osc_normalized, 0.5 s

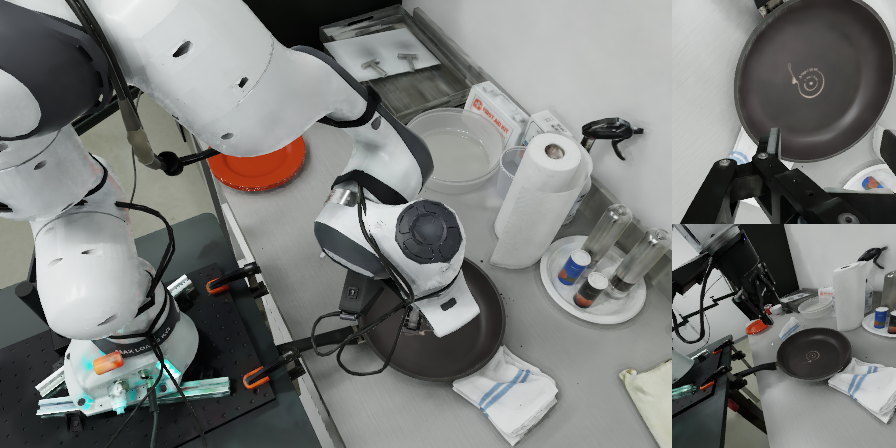R 418 -165 287, 23 20 -95, 65 70 30, 72. Camera 105 -470 1064, 27 52 -81, 89 -46 0

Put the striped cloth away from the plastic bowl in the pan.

[0.099, -0.233, -0.279, 0.070, -0.096, -0.261, -0.59]
